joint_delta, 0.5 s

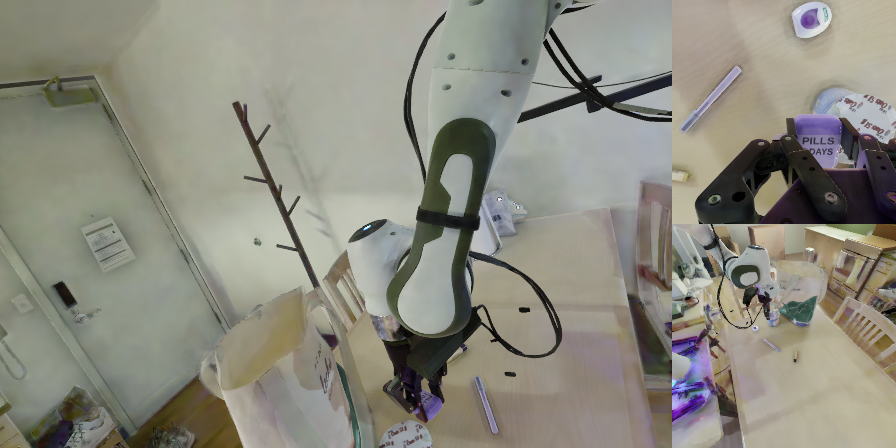R joints 15 19 -5 -133 5 154 30, 521 91 131, 2 2 -100, 40 91 3, 44. Camera 258 520 623, 56 -80 -24, -81 -46 -37

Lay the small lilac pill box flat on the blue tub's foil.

R526528498538479478524460
